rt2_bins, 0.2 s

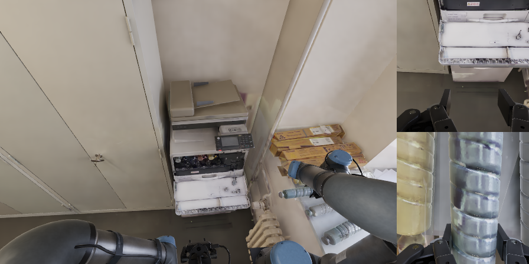R 316 -598 51, 0 0 -100, -100 -8 0, 49. L 102 11 79, 71 4 -71, 5 -100 0, 57. Camera -106 16 983, 69 -3 -72, -5 -100 0

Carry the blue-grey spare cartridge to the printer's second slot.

0 128 128 134 128 128 128 229 128 128 128 128 128 128 88
